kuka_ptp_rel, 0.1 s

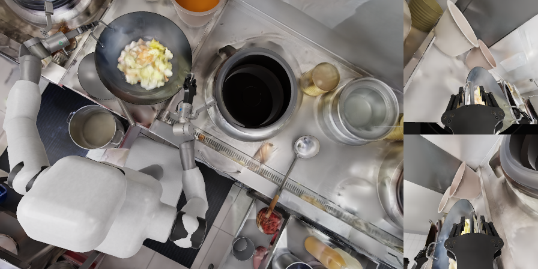R joints 3 9 -31 -94 67 -9 -23, 544 -70 204, 96 17 -22, -8 -57 -82, 38. L joints -34 47 20 -43 -79 36 -38, 619 426 227, 84 -49 -25, -13 -62 77, 39. Camera 207 -145 1181, 10 -6 -99, 33 -94 9

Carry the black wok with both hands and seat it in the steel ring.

R: PTP_REL {A1 -1.42, A2 1.52, A3 0.70, A4 -2.88, A5 0.52, A6 0.62, A7 -0.73}
R: GRIP(39.3)
L: PTP_REL {A1 -0.07, A2 1.28, A3 -0.24, A4 0.01, A5 -0.14, A6 0.85, A7 -0.83}
L: GRIP(39.5)
